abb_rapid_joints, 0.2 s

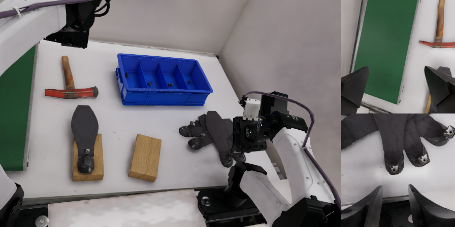R joints -18 31 30 -56 -2 -16, 131 -351 101, 48 -14 -86, -7 -99 12, 40. L joints -34 81 90 -59 -44 -20, 324 215 308, 76 32 -57, 19 -94 -27, 87. Camera -267 192 715, 61 -39 -69, -25 -92 30
T_ROB_R: MoveAbsJ [-18.4,31.3,29.9,-56.0,-1.7,-15.8], vmax, fine, tool0;
T_ROB_R: g_MoveTo 39.8;
T_ROB_L: MoveAbsJ [-34.2,81.1,90.3,-58.8,-43.7,-20.3], vmax, fine, tool0;
T_ROB_L: g_MoveTo 87.2;

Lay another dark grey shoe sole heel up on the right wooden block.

T_ROB_R: MoveAbsJ [-17.8,30.6,29.4,-52.8,-3.0,-16.6], vmax, fine, tool0;
T_ROB_R: g_MoveTo 40.5;
